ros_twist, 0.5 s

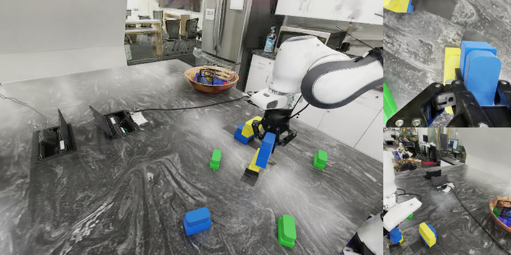R 415 19 81, -5 2 -100, -100 -7 5, 32. Camera 385 574 497, 43 -69 -58, -83 -55 4

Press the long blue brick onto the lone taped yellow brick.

twist: {linear: {x: 0.001, y: 0.000, z: 0.001}, angular: {x: 0.00, y: -0.01, z: 0.00}}
gripper: {position: 0.000}
